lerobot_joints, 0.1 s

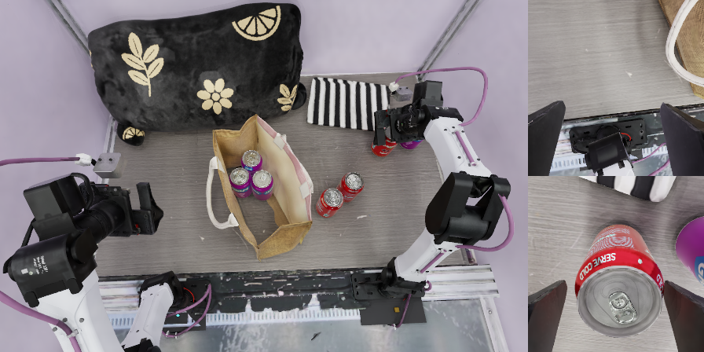R joints -11 109 87 -42 -9 -15, 429 -366 91, 45 7 -89, 12 -99 -2, 85. L joints 15 56 87 -85 18 13, 170 307 298, 62 -15 -77, -9 -99 12, 85. Camera -1 36 910, 37 0 -93, -4 -100 -2
{"right_j1.pos": -10.5, "right_j2.pos": 109.3, "right_j3.pos": 86.7, "right_j4.pos": -41.5, "right_j5.pos": -8.7, "right_j6.pos": -14.8, "right_grip.pos": 100, "left_j1.pos": 14.7, "left_j2.pos": 55.9, "left_j3.pos": 86.7, "left_j4.pos": -84.8, "left_j5.pos": 17.7, "left_j6.pos": 12.5, "left_grip.pos": 100}

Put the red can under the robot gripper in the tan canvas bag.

{"right_j1.pos": -10.7, "right_j2.pos": 109.7, "right_j3.pos": 86.4, "right_j4.pos": -38.9, "right_j5.pos": -8.6, "right_j6.pos": -15.0, "right_grip.pos": 58, "left_j1.pos": 14.7, "left_j2.pos": 55.9, "left_j3.pos": 86.7, "left_j4.pos": -84.8, "left_j5.pos": 17.7, "left_j6.pos": 12.5, "left_grip.pos": 100}
